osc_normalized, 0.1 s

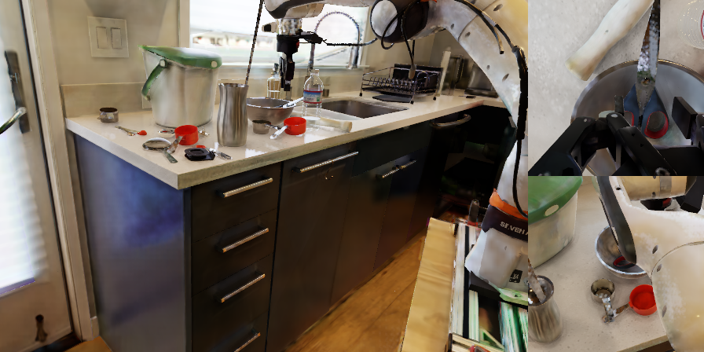R 691 -373 132, 1 -11 -99, -62 78 -9, 47. Camera 137 754 273, 45 -82 -35, -86 -50 7

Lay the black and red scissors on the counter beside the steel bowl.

[-0.004, -0.003, -0.053, -0.021, 0.023, 0.000, -0.12]
